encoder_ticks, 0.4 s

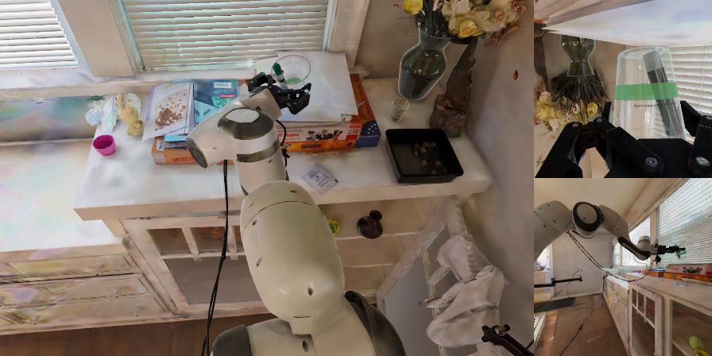R joints -14 42 6 -66 -105 131 111, 869 -304 603, 54 -84 -10, 84 54 0, 80. Camera 229 1 1135, 56 -21 -80, -33 -94 1
1885,2524,2116,1302,857,3534,3311,80

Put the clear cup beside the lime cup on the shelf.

1887,2507,2117,1271,843,3525,3332,80
